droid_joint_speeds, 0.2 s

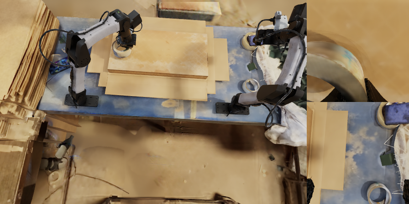R joints -14 77 99 -85 -7 -13, 272 -502 286, 47 2 -88, 2 -100 -1, 94. L joints -43 118 109 -76 -2 -42, 315 186 106, 9 -2 -100, -1 -100 2, 21. Camera -285 22 996, 29 0 -96, 5 -100 1

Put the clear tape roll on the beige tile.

[0.00, 0.00, 0.00, 0.00, 0.00, 0.00, 0.00, 0.00, 0.05, -0.12, 0.13, 0.00, 0.00, 1.00]
